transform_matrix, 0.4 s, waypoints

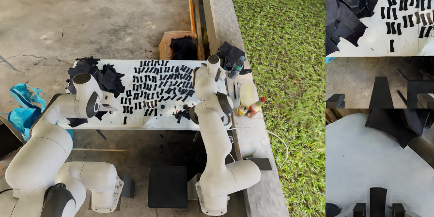R 809 -399 13, 29 -23 -93, -61 -79 0, 29. L 325 305 306, -2 1 -100, 0 -100 -1, 78. Camera -100 -32 1159, 47 2 -89, 2 -100 -1
right matrix: 0.735 -0.613 0.290 0.809 -0.570 -0.790 -0.227 -0.399 0.368 0.002 -0.930 0.013; gripper: 0.029
left matrix: 1.000 -0.001 -0.024 0.325 -0.001 -1.000 0.015 0.305 -0.024 -0.015 -1.000 0.306; gripper: 0.078

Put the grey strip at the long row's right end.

right matrix: 0.736 -0.612 0.289 0.804 -0.569 -0.791 -0.226 -0.395 0.367 0.002 -0.930 0.033
